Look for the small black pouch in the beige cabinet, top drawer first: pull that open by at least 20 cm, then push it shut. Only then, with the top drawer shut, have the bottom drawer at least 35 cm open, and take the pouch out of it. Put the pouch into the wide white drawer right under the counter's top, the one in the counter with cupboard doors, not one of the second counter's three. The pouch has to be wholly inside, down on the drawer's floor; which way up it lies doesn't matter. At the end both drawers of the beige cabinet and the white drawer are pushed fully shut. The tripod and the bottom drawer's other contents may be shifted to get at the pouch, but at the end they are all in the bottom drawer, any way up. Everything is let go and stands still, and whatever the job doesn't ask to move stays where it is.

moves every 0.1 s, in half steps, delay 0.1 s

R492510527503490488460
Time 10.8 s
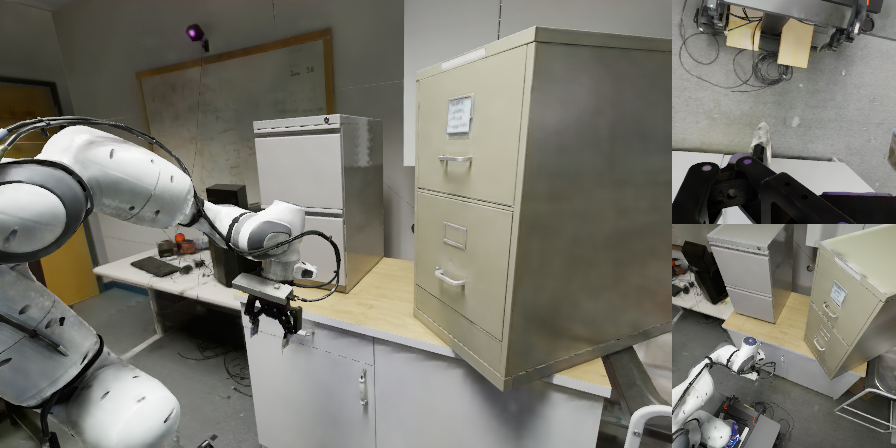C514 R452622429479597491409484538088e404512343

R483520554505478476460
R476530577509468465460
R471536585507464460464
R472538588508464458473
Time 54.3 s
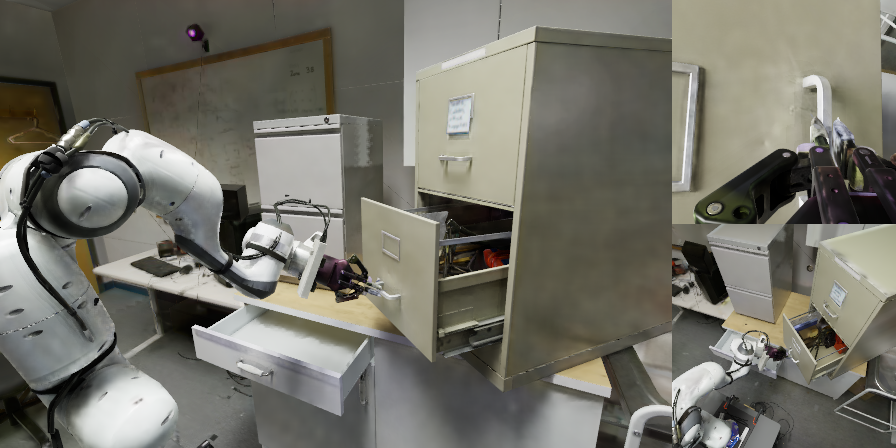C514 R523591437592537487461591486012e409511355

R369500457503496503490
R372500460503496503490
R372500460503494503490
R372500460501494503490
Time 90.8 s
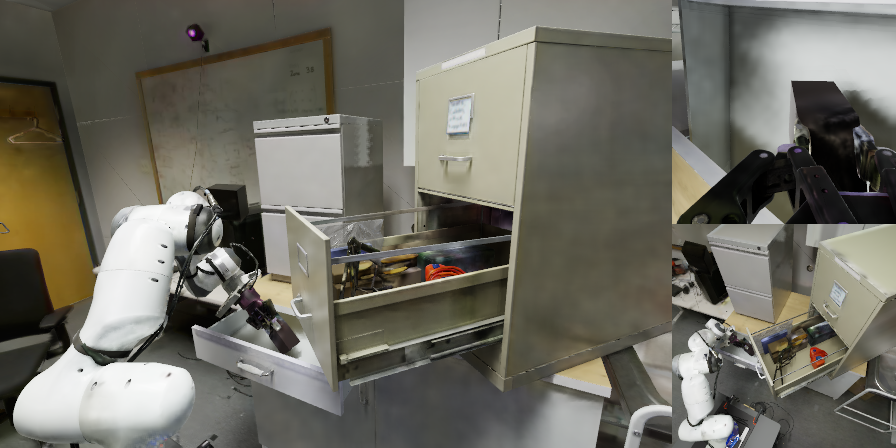C514 R443657499563572472434569529036e410540421

R512526509
R512522509
R512520507
R512520507
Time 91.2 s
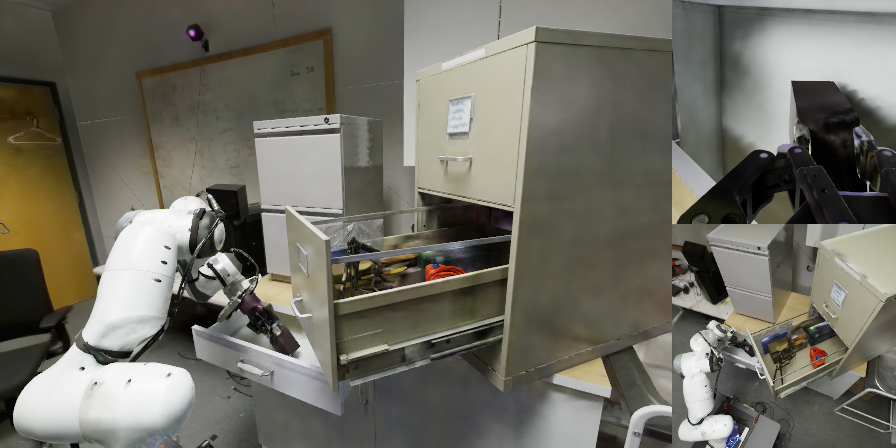C514 R443662500563572471434569530036e410543423

R513520505
R513520505
R513518505
R513516505
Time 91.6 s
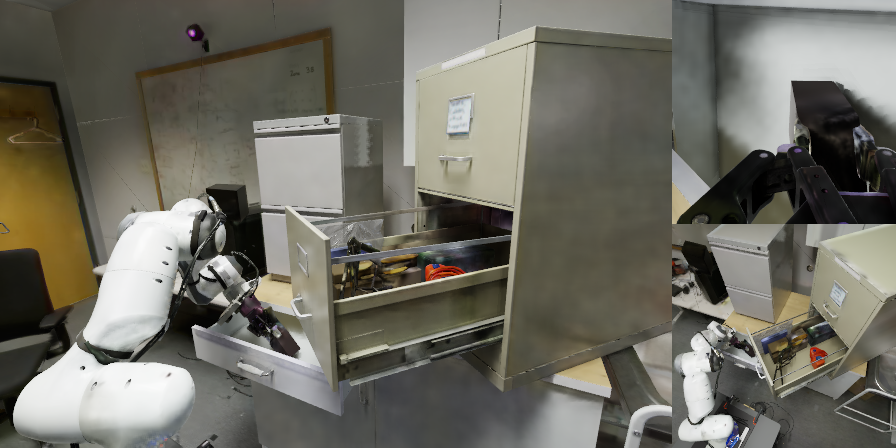C514 R443664500563572471435569530036e410544424

R513516505
R513516505
R513514505
R511514504
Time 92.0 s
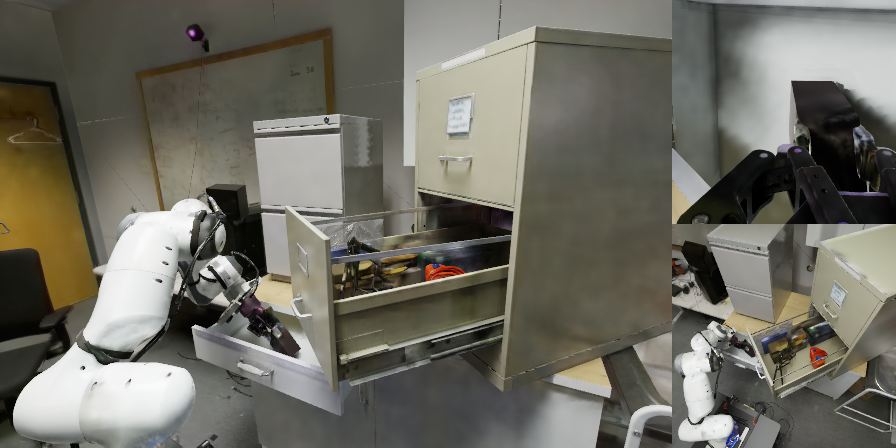C514 R443664500564571471435570530036e409545424

R506514500
R504514500
R503512497
R503512497
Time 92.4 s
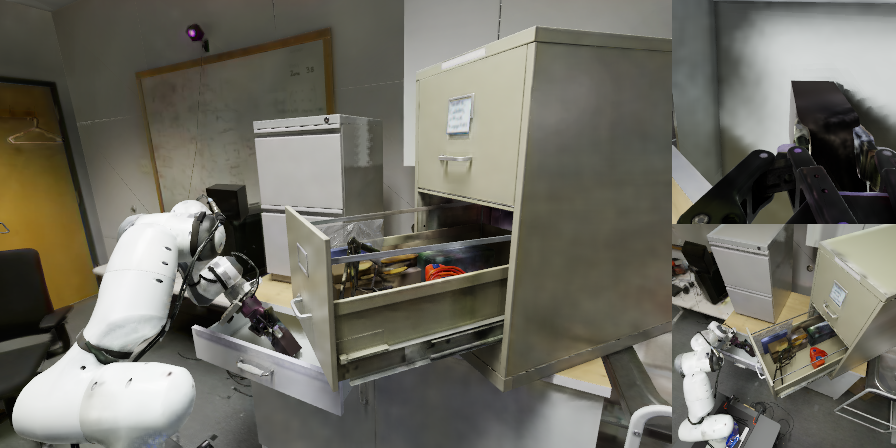C514 R444664501564571471436570530036e409545424

R503512497
R495518502496500500529
R486524507496500500529
R475528514496500500529
R467528517497502501522
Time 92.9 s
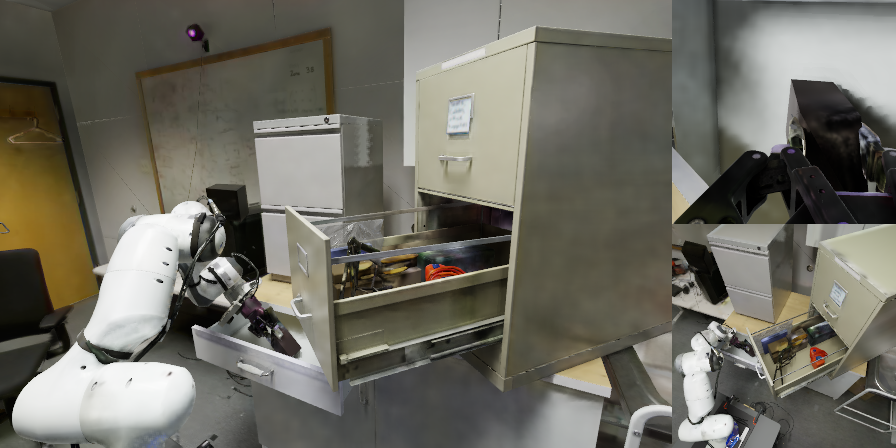C514 R443666501565571471436571530048e409547425

R459516522498502499513
R453504522
R445468519
R440436511496506500500
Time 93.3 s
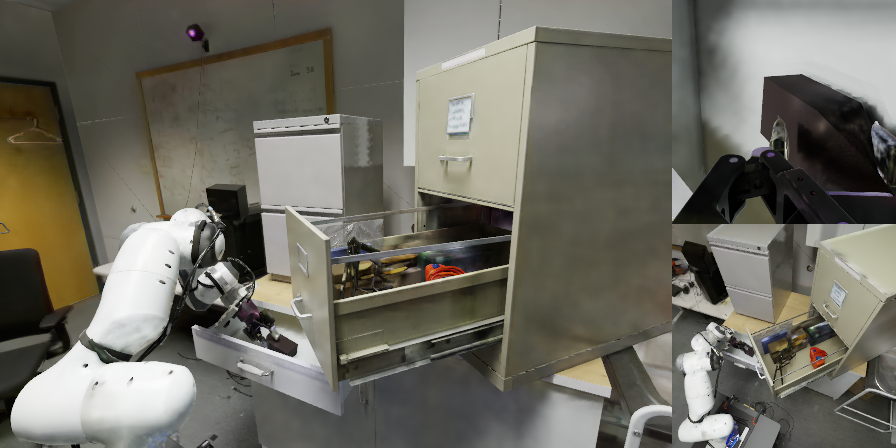C514 R438670505565571473435571529066e406551428

R440398500496506500500
R442374488495506502500
R448354479494506504500
R451344472493504506500
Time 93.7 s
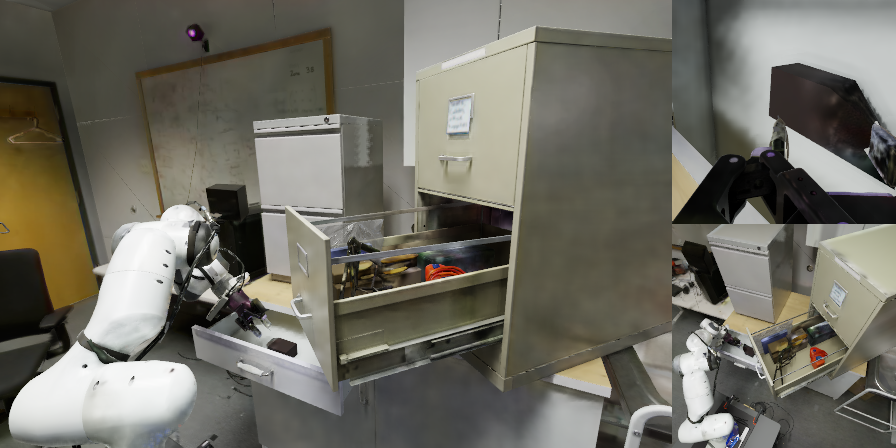C514 R431659509567570474437572531066e403550427

R463382468493504506500
R476424469491504507500
R485464468491502507500
R491486468490502505500
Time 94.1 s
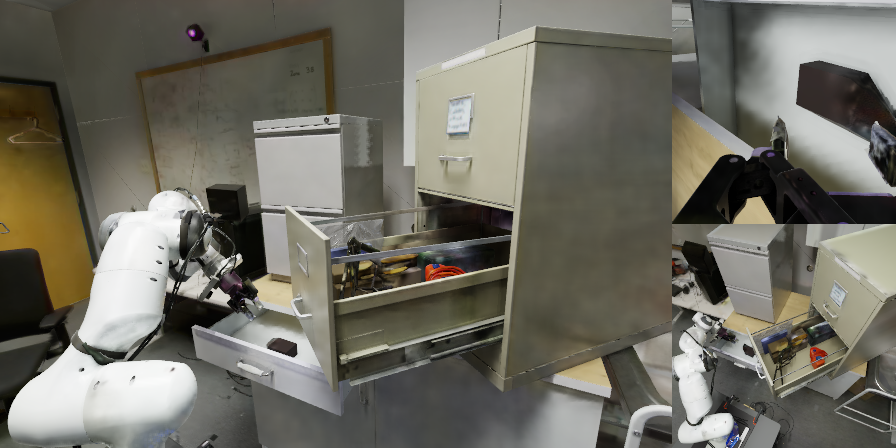C514 R426644509566570474437571532066e402543423

R493492469490502505500
R493490469490502505500
R492490476491502505500
R494490483494500504500
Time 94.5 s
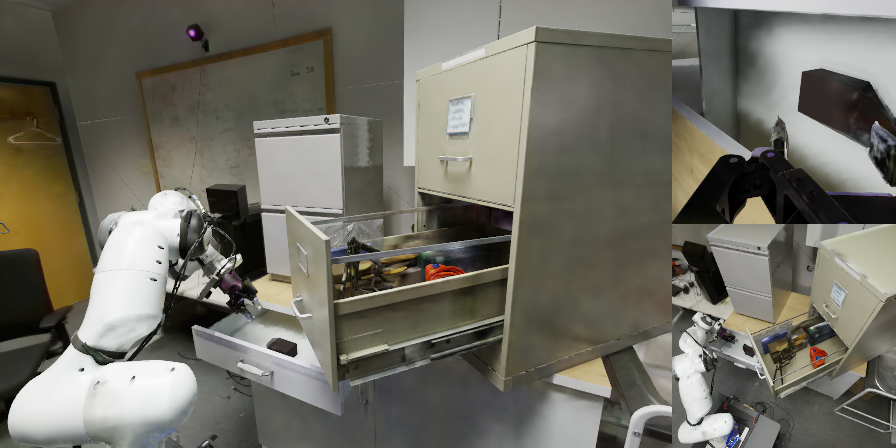C514 R426643507565570471437571530066e402543422

R497490490
R500492496
R501496496
hold
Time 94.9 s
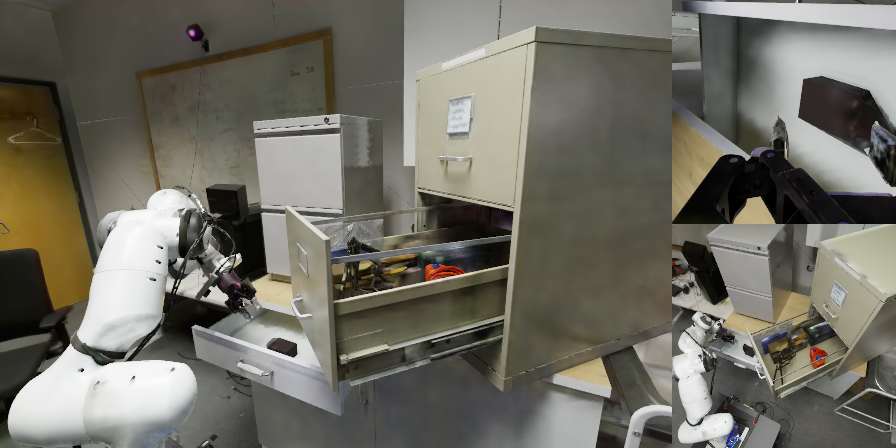C514 R425642505564570470436571529066e402542422

hold
hold
hold
hold
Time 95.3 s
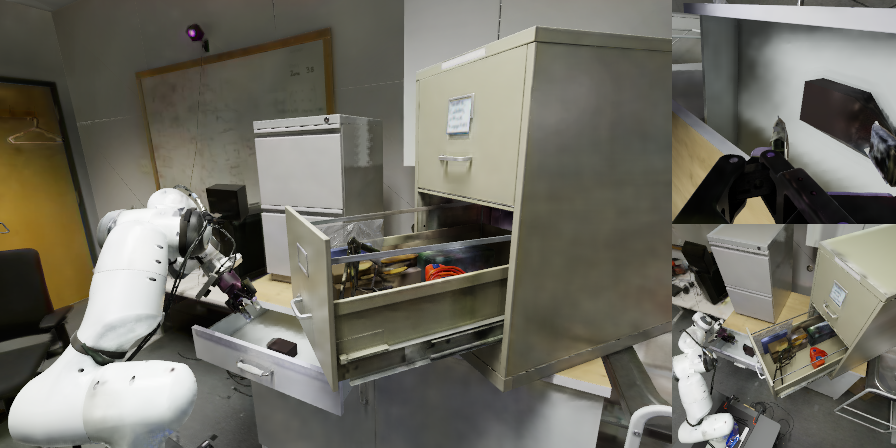C514 R425642505564570470436571529066e402542421

R499500504
R500500504
R500500504
R500500504
R500500504
R500502504
R500502504
R500502504
R500502504
R479500483501490496460
R459498462501480496460
R443496443501470492460
R436488428502464490460
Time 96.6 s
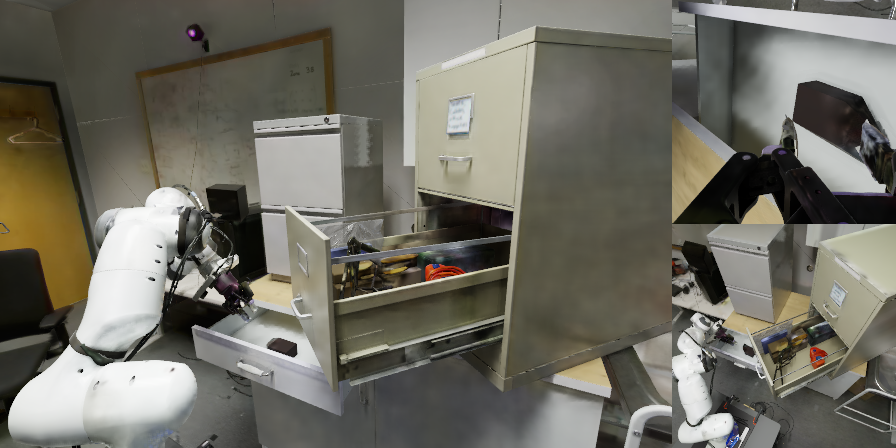C514 R420643502565571473433570524044e401539419

R436484421503460488460
R442484419503460486466
R446494419503458486475
R450504420503456486485
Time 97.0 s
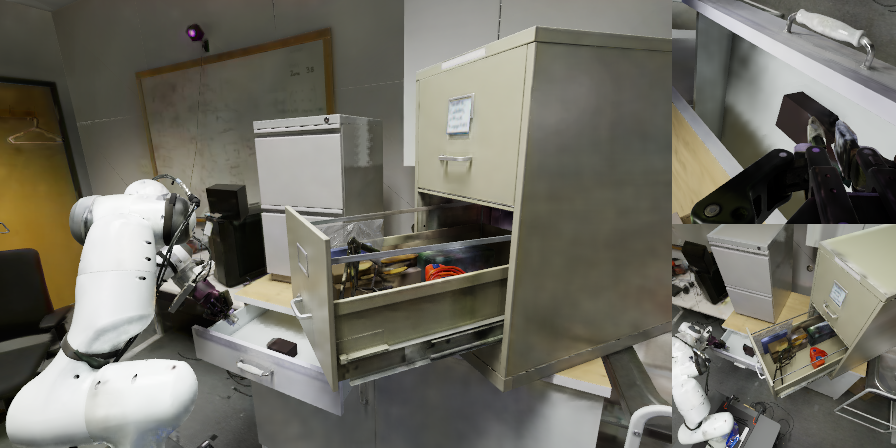C514 R410642494571569484432573512012e398532411

R462508433503462486494
R472530446505462487500
R478548459506460485500
R486550471505464487500
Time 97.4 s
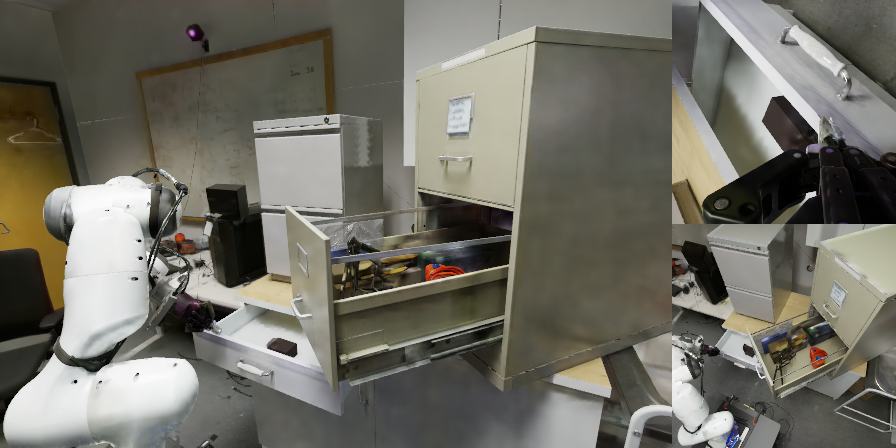C514 R402645484576565499435576499001e395527404

R493564480505466487500
R498574493504468489500
R501586503507468488500
R500572504506476491500
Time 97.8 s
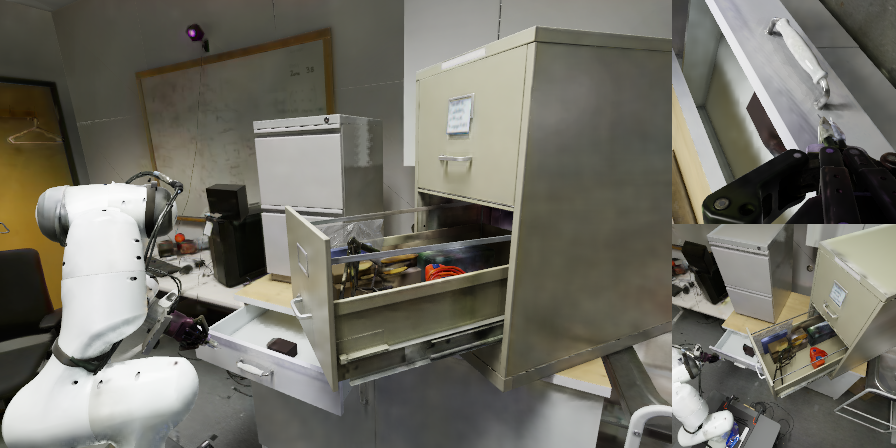C514 R400655480578561513440579489001e393527404

R501580509504476491500
R502584516504474489500
R505592521507472488500
R513588537506474490500
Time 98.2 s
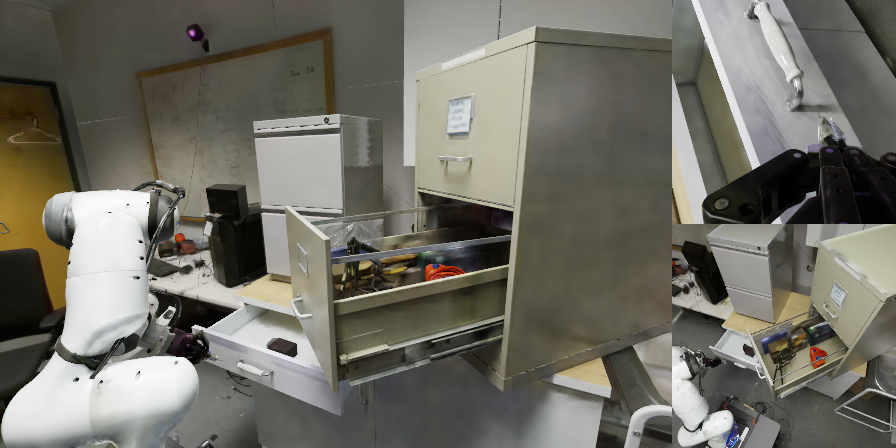C514 R401666480579557523445582483001e392531408

R523578552506478491500
R528552565505486493500
R529532574504492495500
R527518579503496497500
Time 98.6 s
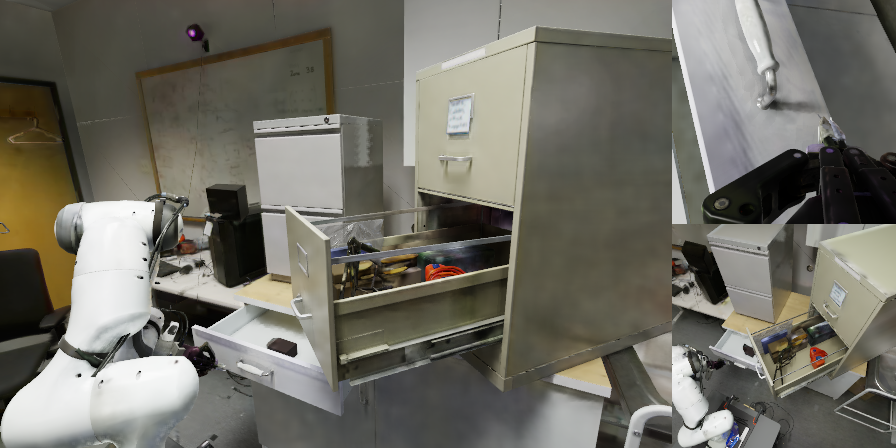C514 R404675484578554531450584479001e390536414

R526514581
R536514589
R543512603
R549510610
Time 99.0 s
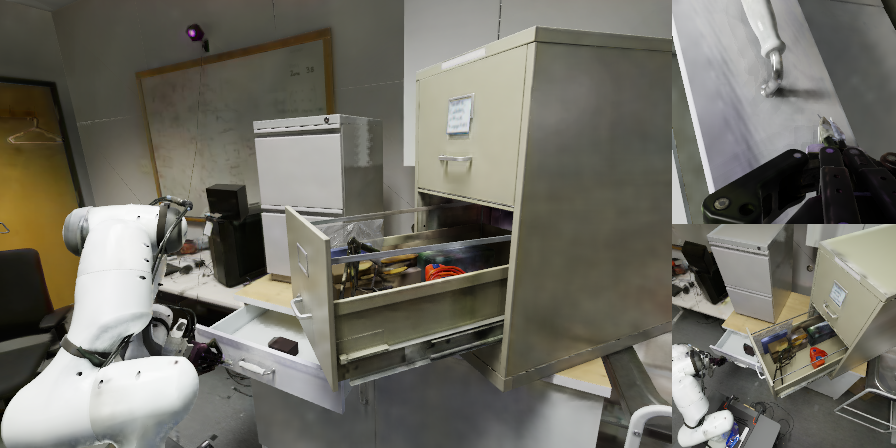C514 R408676492578554531450584480001e392539417

R556510621501494498500
R558510626501494496500
R559510629501494496500
R549510610501494496500
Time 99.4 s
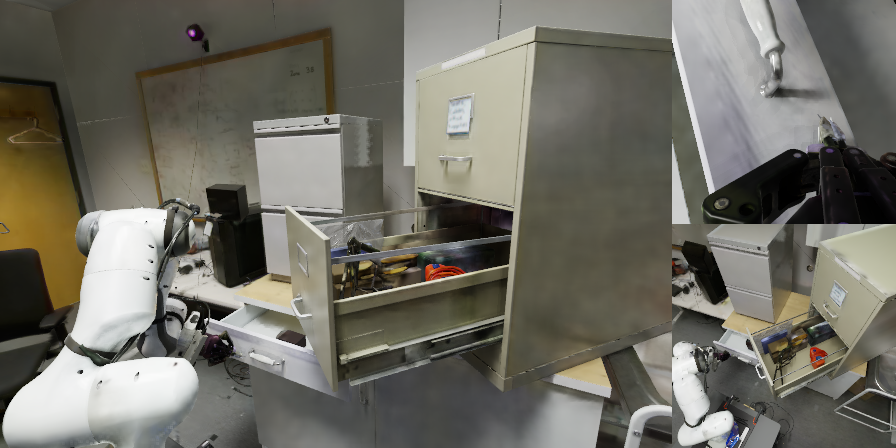C514 R414676504578555531449584480001e394542421

R549510610502494494500
R550510612500494494500e504556538
R554510620500494494500
R546512606500494496500
